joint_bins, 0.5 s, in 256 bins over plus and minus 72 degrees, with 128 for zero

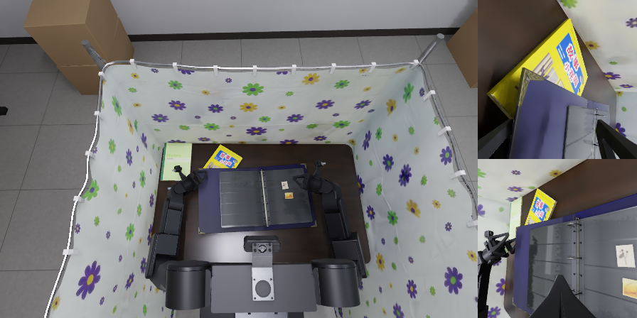R joints -8 27 4 -111 -75 -24 68, 411 -188 180, 47 69 -55, 6 -65 -76, 0. L joints 9 -26 -8 83 85 9 -46, 472 242 63, 63 -60 -49, 14 -53 84, 71. Camera 26 51 1289, 40 1 -92, -1 -100 -1

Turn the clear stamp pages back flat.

128 128 128 128 128 128 128 0 128 128 128 128 128 128 128 182
